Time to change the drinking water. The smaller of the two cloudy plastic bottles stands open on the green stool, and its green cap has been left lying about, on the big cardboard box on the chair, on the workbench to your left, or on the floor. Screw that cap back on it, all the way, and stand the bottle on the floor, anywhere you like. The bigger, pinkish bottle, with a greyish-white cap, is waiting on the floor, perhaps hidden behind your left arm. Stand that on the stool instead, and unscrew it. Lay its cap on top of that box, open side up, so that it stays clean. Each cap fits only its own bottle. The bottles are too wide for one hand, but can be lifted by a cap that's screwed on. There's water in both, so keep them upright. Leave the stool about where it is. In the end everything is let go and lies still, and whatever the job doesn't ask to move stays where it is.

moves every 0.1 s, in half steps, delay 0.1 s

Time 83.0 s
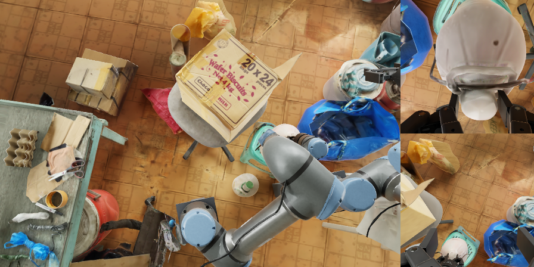C580 R628715338491587548598500519087 L608866308500596527400502490046

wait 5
L500502500
L500504500502502501490
L500506500
L500506500
L498506499
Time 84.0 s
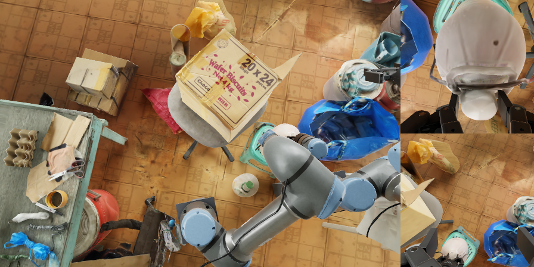C580 R628715338491587548598500519087 L608866308500596528400502491046

L498506499
L498506499
L498508499
L500506500
L500506500
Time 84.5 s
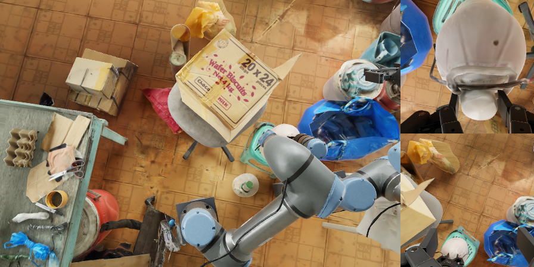C580 R628715338491587548598500519087 L608867308500596528400502491046

L500506500
L498508499
L498508499
L497510497
L500500500
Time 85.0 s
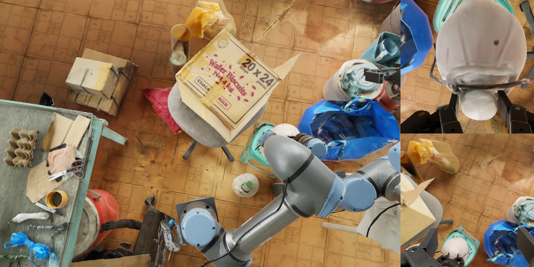C580 R628715338491587548598500519087 L609868309500596529400503491046

L500500500500500500490
hold
hold
L497502497
L497504497500484500490
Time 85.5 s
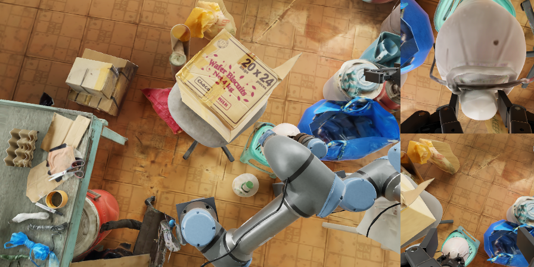C580 R628715338491587548598500519087 L609867309500596529400503491046

L498506499498466499490
L500508500498454499490
L498506499497454501490
L497506497497454501490
L497504497497454501490
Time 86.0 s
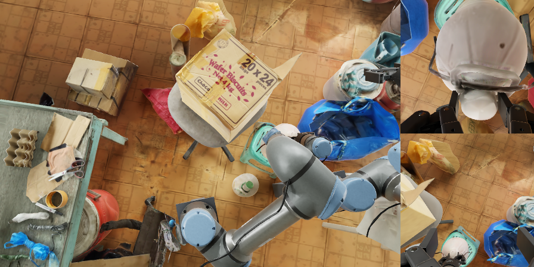C580 R628715338491587548598500519087 L609868309492596528408503462046

L497502497498454499490
L498502495497454501490
L498502495497454501490
L498502495497454501490
L498500495498454499490
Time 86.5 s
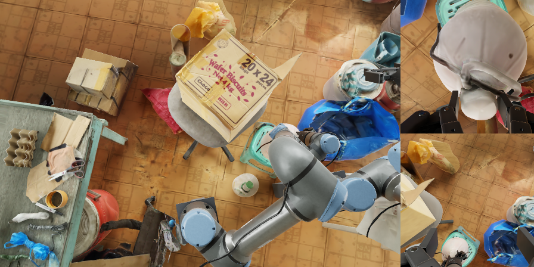C580 R628715338491587548598500519087 L609868309483596522427503432046

L497500497498454499490
L497500497498454499490
L498500499498454499490
L498500499498454499490
L498502499497454501490
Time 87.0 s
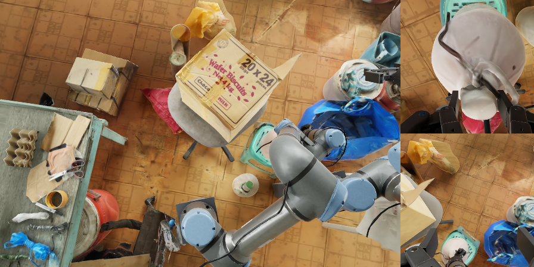C580 R628715338491587548598500519087 L609867309478596514456502410046

L496504498497454501490
L498506499498454499490
L496508498498454499490
L496508498498454499490
L496506498497452501490
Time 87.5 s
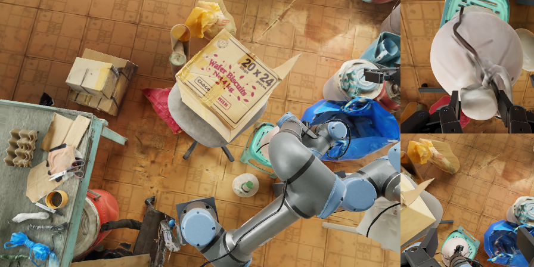C580 R628715338491587548598500519087 L609868309475597504490502401046

L496506498497454501490
L496506498497454501490
L495506496497454501490
L495504496498452499490
L495504496497452501490
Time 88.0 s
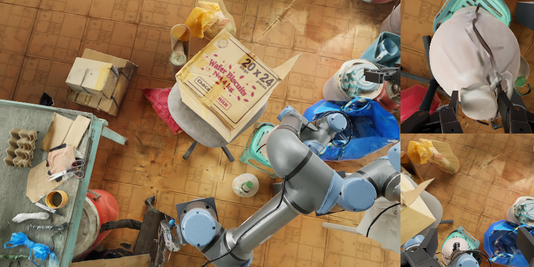C580 R628715338491587548598500519087 L609867309476597494526501403046

L495504496496454500490
L495504496496454500490
L496506494496454498490
L496504494497454501490
L496504494497470501490
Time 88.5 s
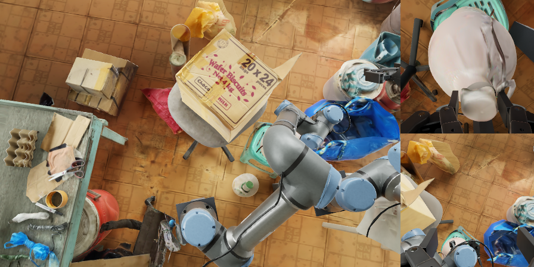C580 R628715338491587548598500519087 L609867309480597485558499419046

L497504497497486501490
L497504497
L497502497
L500500500
hold
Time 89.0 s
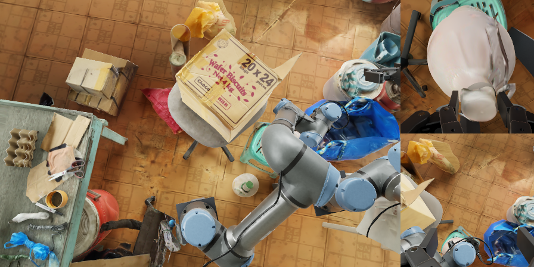C580 R628715338491587548598500519087 L609867309481597483563499422046

L500498500
hold
L496498498
L496496498
L496494498
L498496499
hold
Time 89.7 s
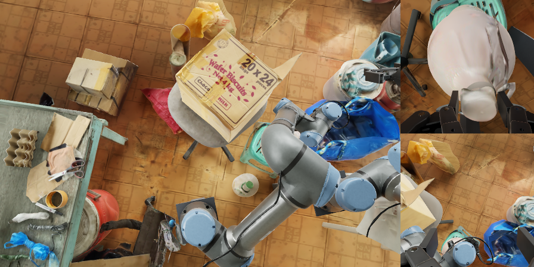C580 R628715338491587548598500519087 L609866309481597483563499422046

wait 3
L498478499
L498458499
L496424498
L496404498
L498428499
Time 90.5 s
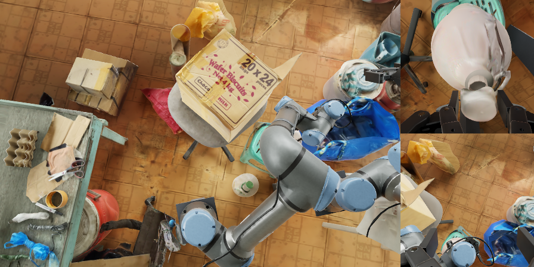C580 R628715338491587548598500519087 L608855309481597482563498423046

L500468500
hold
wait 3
L499500502503500499490
L503492508508500497490
L505478518515500496490
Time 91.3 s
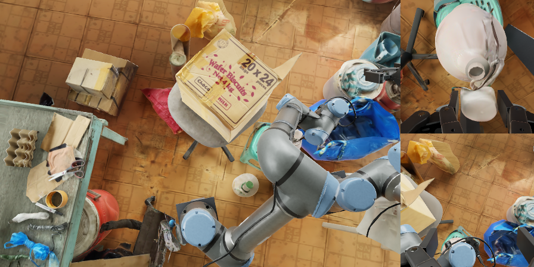C580 R628715338491587548598500519087 L608851309482597484563499423046

L509460530521498492490
L510444537529496489490
L509430543535494485490
L510414548540494483490
L507398549546492481490
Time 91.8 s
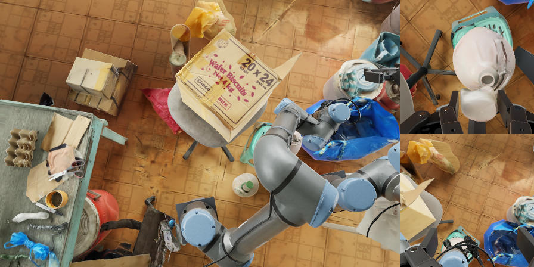C580 R628715338491587548598500519087 L610839317490599506566511426046

L505380548549490478490
L500364546552488475490
L493348541554486471490
L486334533558484468490
L475324522558482467490
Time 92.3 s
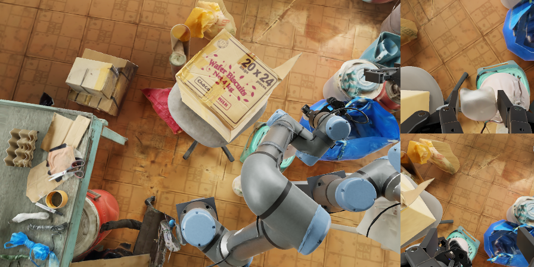C580 R628715338491587548598500519087 L609809327507589545576524440046

L466316509557482464490
L452312494556480461490
L441310481555480459490
L429314467553480458490
L419320456552480457490
